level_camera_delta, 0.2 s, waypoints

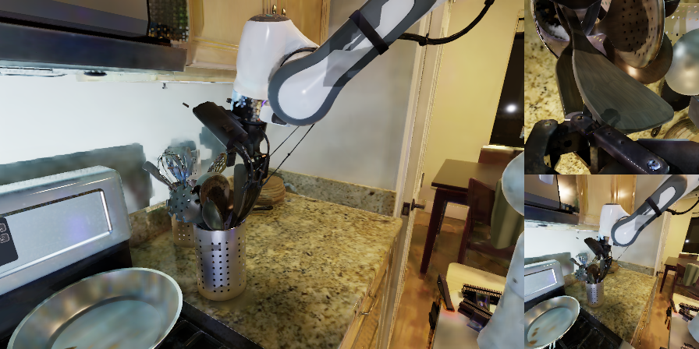R -52 206 652, -18 92 35, -57 -38 72, 88. Camera 466, 0 29 96, 100 -1 0

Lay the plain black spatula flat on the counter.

R501500498499500499500
